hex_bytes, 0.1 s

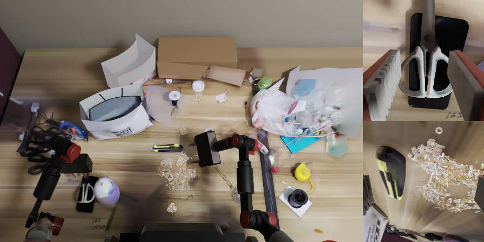R 38 1254 515, -54 82 16, 17 30 -94, 70. L -449 1232 411, -1 100 -7, 100 1 3, 33. Camera 1328, -1 88 48, 100 1 0

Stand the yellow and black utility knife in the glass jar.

7A677B8B982A7B09BE00080080080080080080082A
